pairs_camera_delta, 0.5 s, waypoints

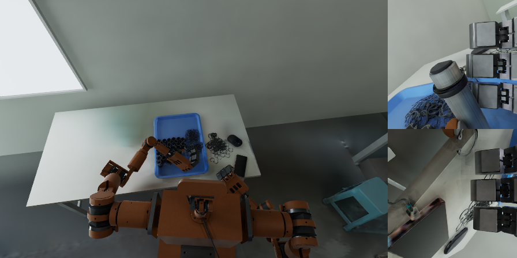R 217 355 1446, 6 4 100, -14 99 -3, 38, tips -133 -54 130, -139 -98 128, -114 -125 127, -91 -150 115. L -48 162 1503, 23 -74 63, 96 6 -28, 26, tips -135 63 125, -126 99 122, -98 121 122, -74 144 110. Camera 1399, 0 -56 -83

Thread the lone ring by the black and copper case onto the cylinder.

R: position x=+0 y=+2 z=-3 rotation rx=+0.1 ry=+0.0 rz=+0.0 grip=-1 thumb thumb_x=+0 thumb_y=+0 thumb_z=+0 index index_x=-1 index_y=+0 index_z=+0 middle middle_x=-1 middle_y=-1 middle_z=+0 ring ring_x=-1 ring_y=-1 ring_z=+0 | L: position x=+0 y=+2 z=+1 rotation rx=+0.1 ry=+0.0 rz=-0.2 grip=-1 thumb thumb_x=+0 thumb_y=-1 thumb_z=+1 index index_x=+0 index_y=+0 index_z=+0
